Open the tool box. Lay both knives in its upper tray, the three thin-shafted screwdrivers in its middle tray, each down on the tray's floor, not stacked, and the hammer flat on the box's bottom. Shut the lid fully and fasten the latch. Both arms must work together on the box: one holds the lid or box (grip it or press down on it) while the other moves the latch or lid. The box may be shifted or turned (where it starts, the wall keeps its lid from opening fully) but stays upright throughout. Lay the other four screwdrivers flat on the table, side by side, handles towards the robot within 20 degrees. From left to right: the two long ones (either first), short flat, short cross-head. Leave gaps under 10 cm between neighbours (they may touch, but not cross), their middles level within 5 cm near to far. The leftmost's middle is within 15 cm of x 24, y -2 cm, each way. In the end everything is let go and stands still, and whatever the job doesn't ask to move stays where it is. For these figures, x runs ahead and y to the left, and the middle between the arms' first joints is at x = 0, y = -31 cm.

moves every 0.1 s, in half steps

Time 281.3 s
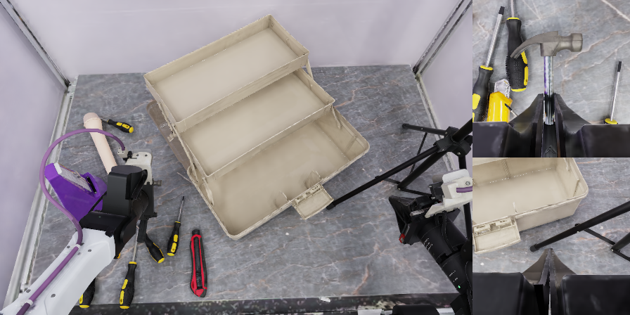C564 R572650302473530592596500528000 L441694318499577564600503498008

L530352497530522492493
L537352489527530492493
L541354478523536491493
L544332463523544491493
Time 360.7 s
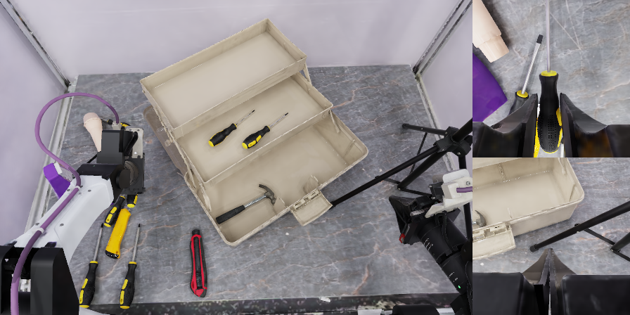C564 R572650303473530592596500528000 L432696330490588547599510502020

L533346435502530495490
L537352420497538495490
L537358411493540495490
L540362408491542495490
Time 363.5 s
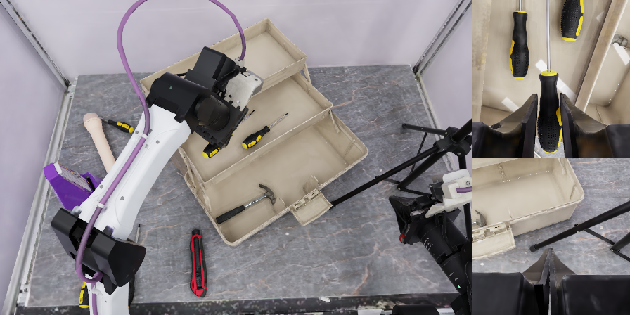C564 R572650303473530592596500528000 L492660340532589533575497434020

L507546510
L504546509505498496490
L504524509508498494490
L507500510514500491490
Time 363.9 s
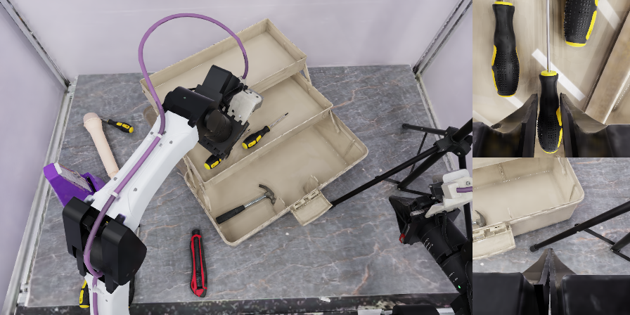C564 R572650303473530592596500528000 L492674340529592528576496435020

L506480513517500490490
L504478509517500490490
L503478507514500491490
L501480506512500492490
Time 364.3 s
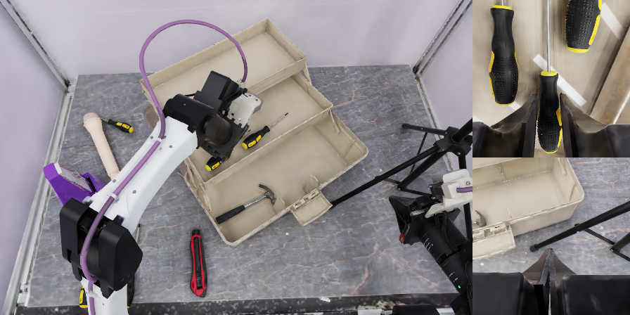C564 R572650303473530592596500528000 L492676340531590531576497435020

L501482506510500493490
L499486503510500493490
L497490499508500494490
L497490499506500495490
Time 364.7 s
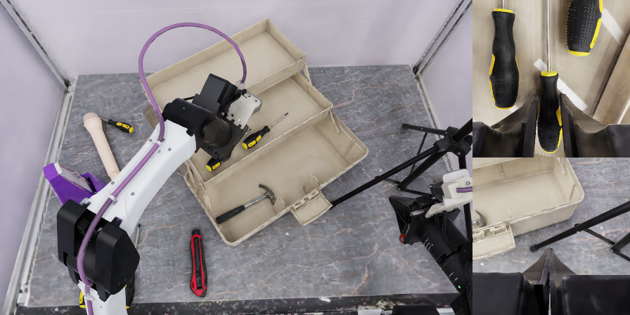C564 R572650303473530592596500528000 L493677341532589533576497435020

L497494499505500496490
L497494499
L497494499
L497494499
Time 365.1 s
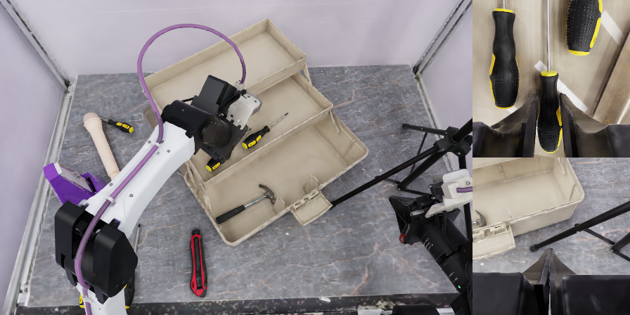C564 R572650303473530592596500528000 L493677341532588534576497435020

L497494499
L497494499501500497514
L497494499502500499514
L497494499502500499513
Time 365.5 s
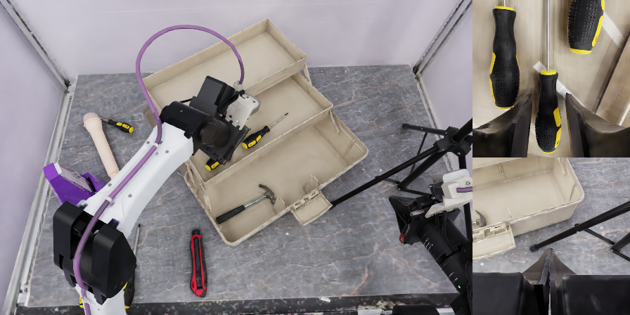C564 R572650303473530592596500528000 L492677340533588534576497435032

L500490500
L503488501
L503488501
L503488501
L503490501
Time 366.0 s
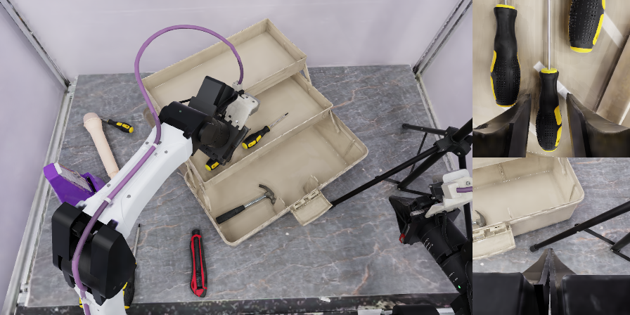C564 R572650303473530592596500528000 L492677340533588534576497435033

L503492501
L503496501
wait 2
L502488499
L498478496
L494448492
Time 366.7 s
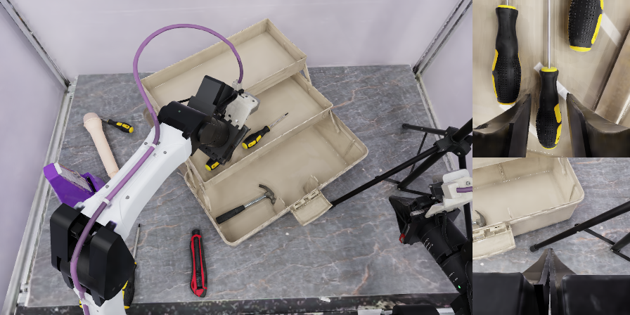C564 R572650303473530592596500528000 L492676340533588534576497435033

L489420487
L482398480500498500500
L470396470500496500500
L446422453498492501500
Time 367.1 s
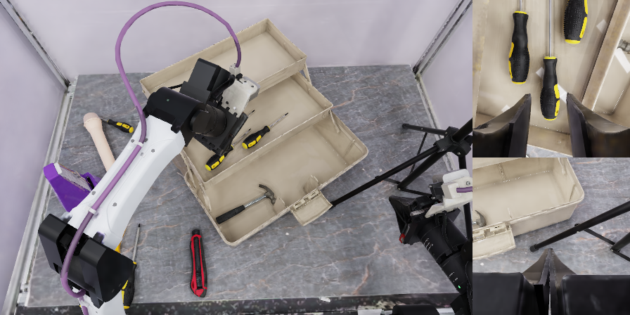C564 R572650303473530592596500528000 L491661340535586538576498435033

L426446442498486501500
L422466444498486501500
L420488443498484501500
L422506449500482500500
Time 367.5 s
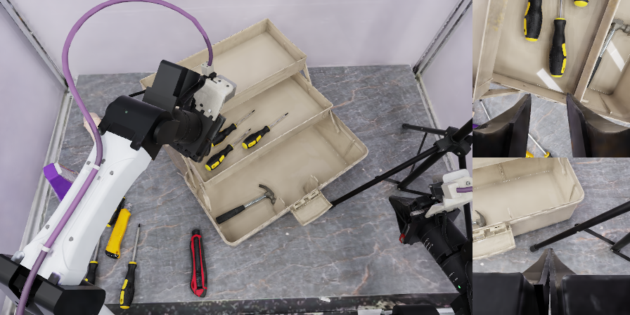C564 R572650303473530592596500528000 L480653331534584542579499439033

L424520452500482500500
L426528460504480498506
L430532469509480496506
L432540473509480496505
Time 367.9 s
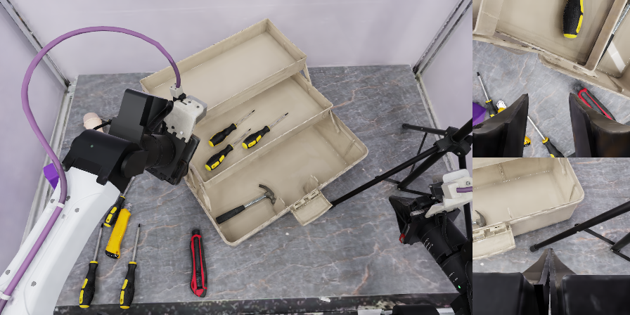C564 R572650303473530592596500528000 L468656322531583546584499445038

L432548475509480496500
L437548479511480495500
L439552478511482495500
L440552476510482493500
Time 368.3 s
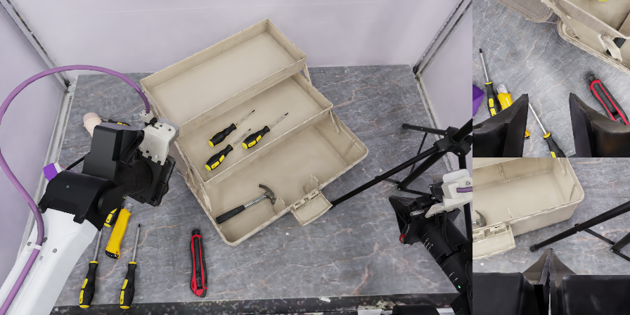C564 R572650303473530592596500528000 L456663315527580553589500455039

L440550476510482493500
L440550476510484493500
L441552475510486493506
L441552473510488493506
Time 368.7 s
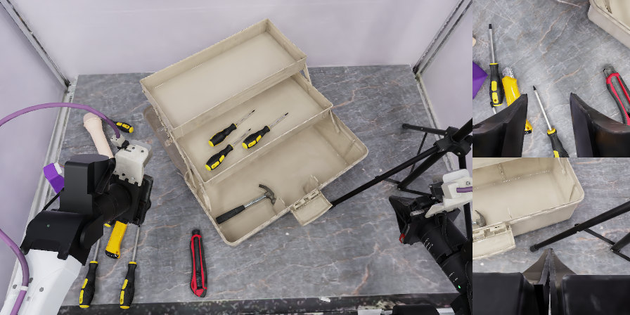C564 R572650303473530592596500528000 L445670309523576560594500465042

L442554472508490494505
L441554470508490494500
L443554469508492494500
L443554469508492494500
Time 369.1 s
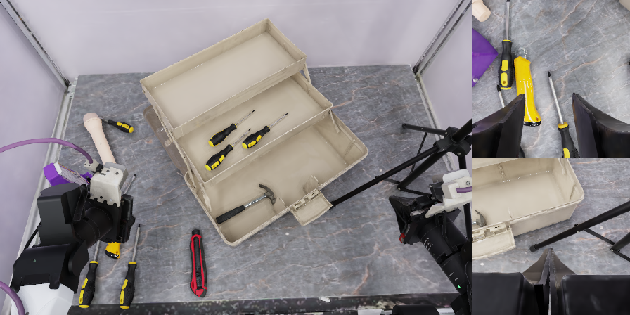C564 R572650303473530592596500528000 L434677303518573566597499474045

L467538482505498496500
L473536486505500496500
L479534488504502494500
L473540482502500495500
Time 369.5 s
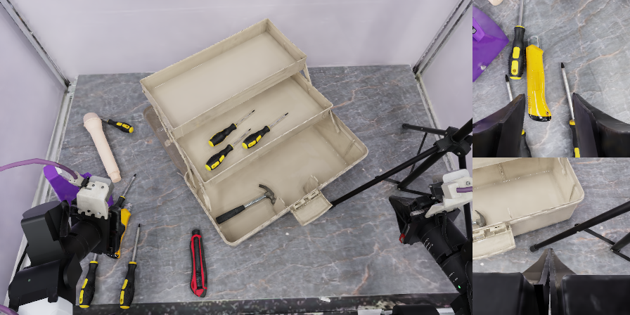C564 R572650303473530592596500528000 L428682299516570570598499479045

L473536482502498495500
L483528488502502495500
L489526492501504493500
L492524493499504494505
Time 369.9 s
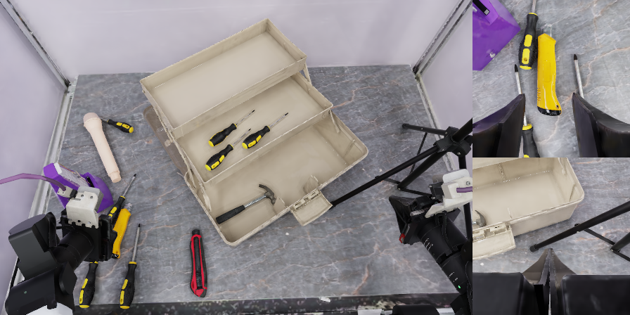C564 R572650303473530592596500528000 L423684297513568572598500482045

L497524493499504494505
L497524493499504494500
L497524493499502494500
L495524494498502492500
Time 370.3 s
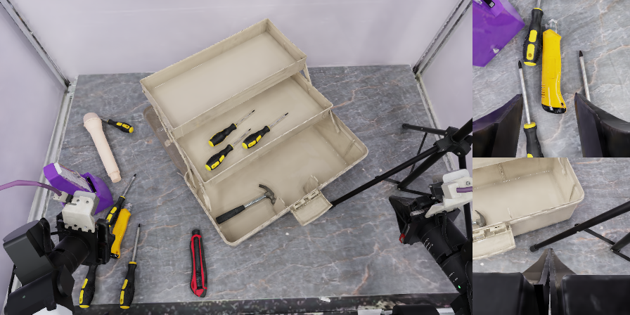C564 R572650303473530592596500528000 L421686295513567573599500483049

L500520496497504493500
L504518498497504493500
L508516498497504495500
L508514498497504493500
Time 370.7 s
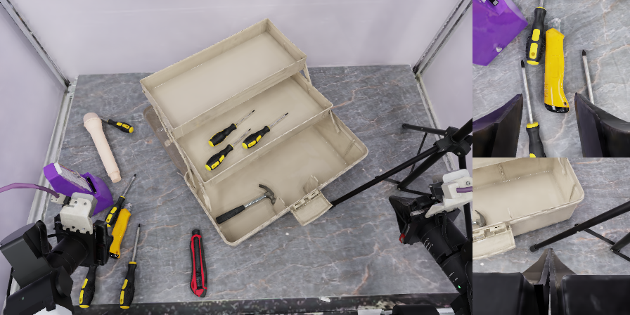C564 R572650303473530592596500528000 L420686295513567574599500483049

L508516498497504493500
L508516498495504494500
L508514498497502495500
L506512499496502495500
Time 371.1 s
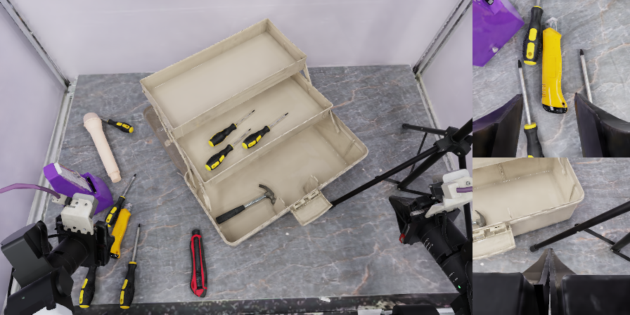C564 R572650303473530592596500528000 L421687295515567573598498482049

L504508498
hold
hold
L498496501
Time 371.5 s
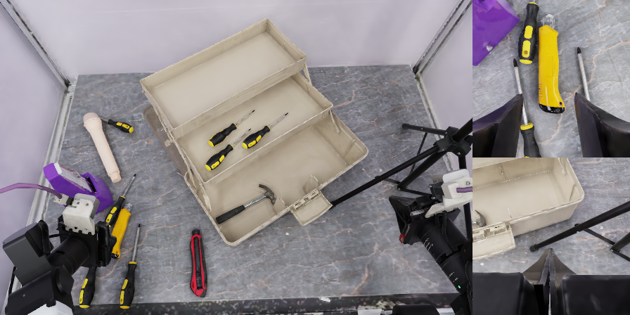C564 R572650303473530592596500528000 L421688295516567572598497481049

L498496501
L498496501
L498496501
L498496501
L498496501
L498496501
L498496501
L498496501
L498496501
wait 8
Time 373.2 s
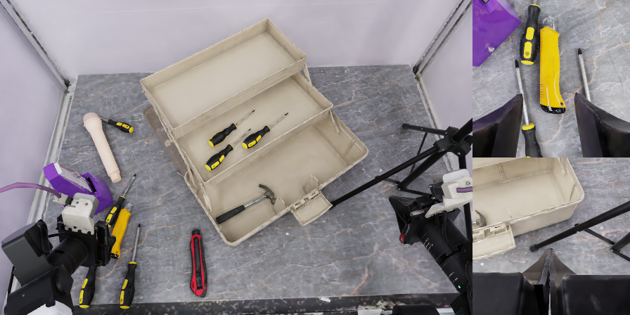C564 R572650303473530592596500528000 L421688295516567572598497481049

hold
L501512502
L503524505
L502550513501498502500
L503572516
L504580513496494500500
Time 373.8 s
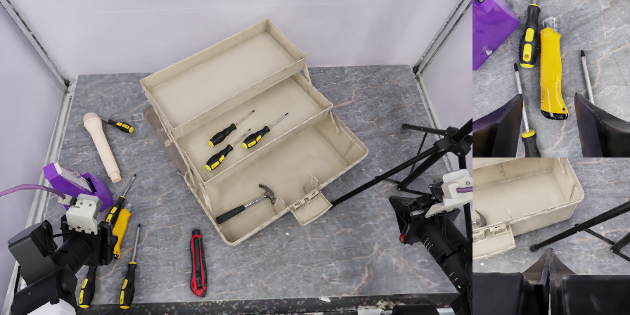C564 R572650303473530592596500528000 L422693296516567572598498480049

L503568516498494501500
L497550521502492504500
L497546521504492503500
L499542516501492502500
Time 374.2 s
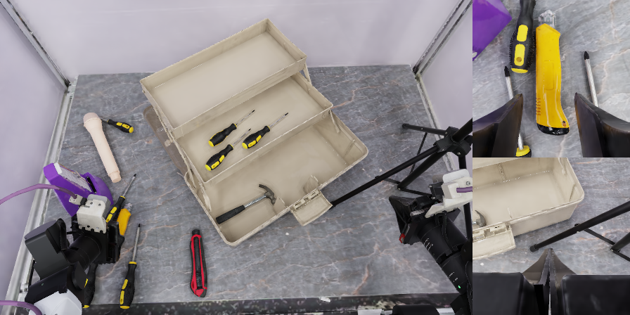C564 R572650303473530592596500528000 L422700298516569571598497481049

L498532510503494501500
L499528507503494501500
L501530506500494500500
L504534503497494499500
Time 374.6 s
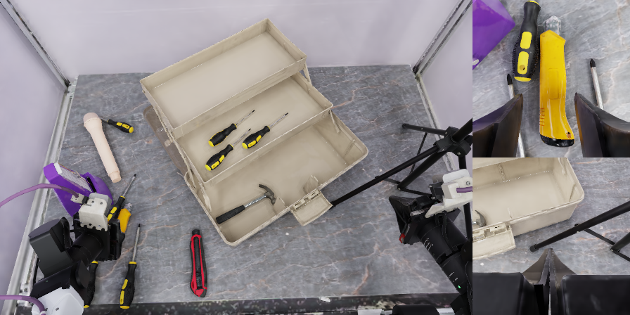C564 R572650303473530592596500528000 L421702301515567572598498481049

L505536502497494499500
L504532498
L504528498
L504526498
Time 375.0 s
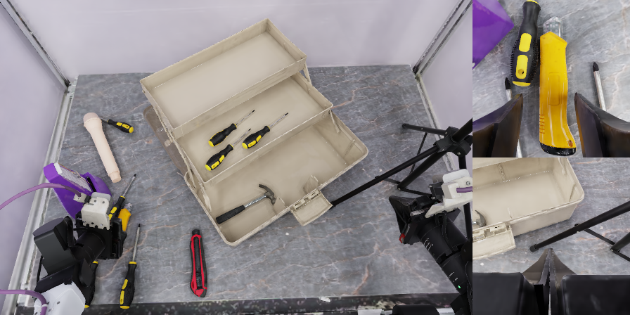C564 R572650303473530592596500528000 L421704302515567573598498482049

L505524496
L505522493
L506520490497496499495
L506522488496496497495
